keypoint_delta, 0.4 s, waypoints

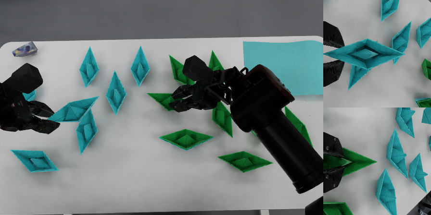R 31 808 391, -64 74 18, 28 1 96, 18. L -298 730 295, 35 92 20, 49 0 -87, 23. Camera 857, 0 91 42, 100 0 0

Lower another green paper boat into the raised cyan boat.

R491384484502501502498500494 L619500521491500452532500454
